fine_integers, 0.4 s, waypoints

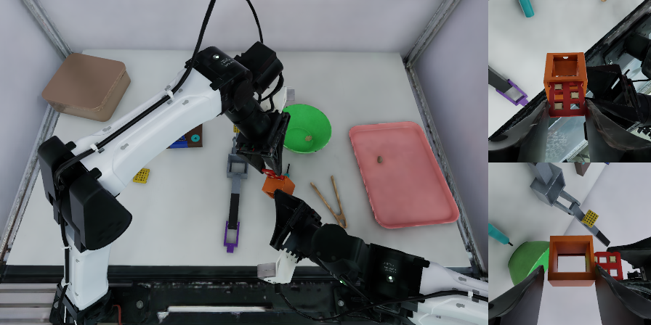R 190 -85 146, 60 64 -48, 12 53 84, 46. L 254 -61 190, -14 -53 -84, -38 -76 54, 35. Camera 1 4 715, 44 -2 -90, 0 -100 2
18999,-8501,14557,5539,22721,12004,4581,25401,-6084,19034,25079,-5491,-316,3537

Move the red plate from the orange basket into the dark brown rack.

18968,-8715,14165,5627,22806,11804,3239,25573,-5465,19846,24976,-5503,-306,2128
